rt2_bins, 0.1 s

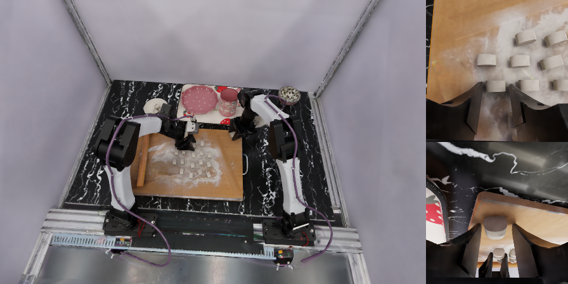R 417 -93 31, -7 13 -99, -95 -32 2, 44. L 348 92 38, -1 -83 -56, -100 0 2, 39. Camera -162 1 934, 51 0 -86, 4 -100 2

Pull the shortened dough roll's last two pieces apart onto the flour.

0 129 124 130 127 128 129 126 129 127 136 128 127 130 141
